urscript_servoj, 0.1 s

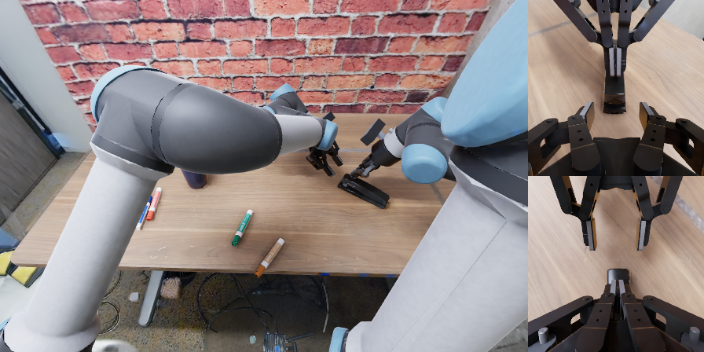R joints -204 -72 118 -140 -65 -77, 574 -250 80, 24 35 -91, 81 -59 -1, 1. L joints -212 -38 68 -114 -140 98, 615 -192 66, -46 -61 -64, -80 60 1, 52. Camera 39 24 639, 68 2 -73, 2 -100 -1
servoj([-3.5665, -1.2552, 2.0532, -2.4520, -1.1414, -1.3460]) # right
rq_move(252) # right
servoj([-3.6916, -0.6631, 1.1932, -1.9908, -2.4409, 1.7058]) # left
rq_move(100) # left

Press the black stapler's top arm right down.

servoj([-3.5626, -1.2581, 2.0436, -2.4474, -1.1393, -1.3411]) # right
rq_move(255) # right
servoj([-3.6834, -0.6745, 1.1847, -1.9800, -2.4391, 1.7124]) # left
